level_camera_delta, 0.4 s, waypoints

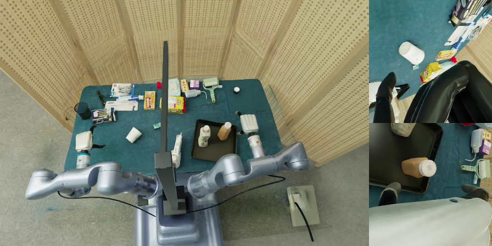R 319 1045 564, -30 85 43, -13 -48 86, 103, tips 1 67 147, -5 159 144, -16 79 90, -33 76 77, -52 81 73. L -473 1070 489, 41 67 62, -43 -46 78, 103, tips 4 53 157, 8 145 160, 23 70 97, 37 78 83, 50 83 70. Camera 1271, 1 88 48, 100 -1 0

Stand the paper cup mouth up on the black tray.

L553547524481481490495t500502499i500499500
